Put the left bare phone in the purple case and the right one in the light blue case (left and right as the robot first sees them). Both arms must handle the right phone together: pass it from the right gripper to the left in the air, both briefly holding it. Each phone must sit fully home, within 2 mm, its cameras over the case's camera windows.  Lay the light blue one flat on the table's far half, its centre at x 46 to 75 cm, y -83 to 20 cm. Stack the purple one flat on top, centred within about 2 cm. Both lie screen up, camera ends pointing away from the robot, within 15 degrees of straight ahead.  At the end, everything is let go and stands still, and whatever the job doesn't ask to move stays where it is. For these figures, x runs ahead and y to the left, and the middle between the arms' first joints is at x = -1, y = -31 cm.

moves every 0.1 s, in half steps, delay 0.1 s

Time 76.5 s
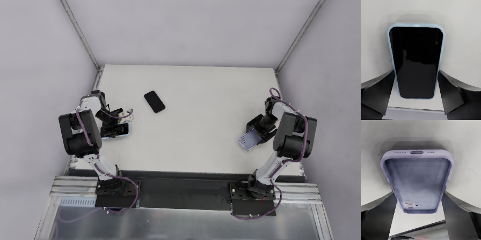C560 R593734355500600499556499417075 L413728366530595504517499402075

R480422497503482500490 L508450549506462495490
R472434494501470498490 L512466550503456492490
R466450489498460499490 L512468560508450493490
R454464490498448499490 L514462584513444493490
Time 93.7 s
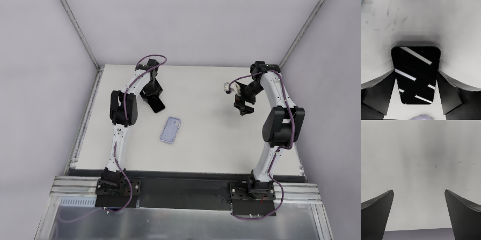C560 R572704384461592506514500599089 L456734420483595526584500554072

L517406428500520500490
L534398425504530498490
L539412439508532496490
L549436439506540495490
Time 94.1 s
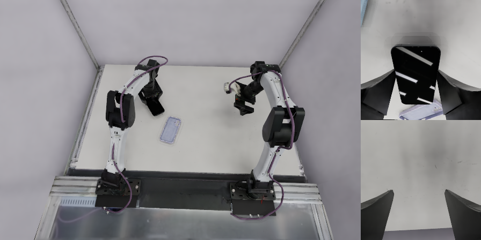C560 R572704384461592506514500599089 L458727409484596524588503548072

L555460441505546494490
L561474436504552495490
L570474435505556494490
L576468437507558490490
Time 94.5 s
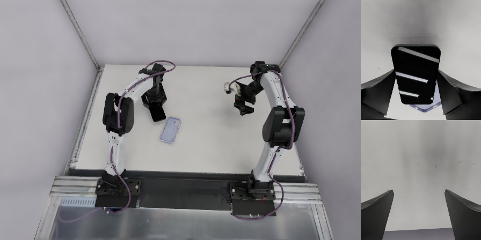C560 R572704384461592506514500599089 L463724400486596524594505533072

L576464440508558489490
L574464443508556486490
L572468442507556488490
L571474441504554488490
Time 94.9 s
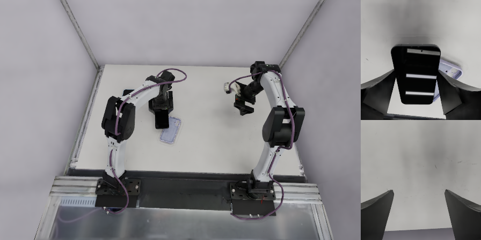C560 R572704384461592506514500599089 L474724388494596526600504505072

L564478443504552488490
L552480454504542488490
L540490468506534489490
L530496480506524489490
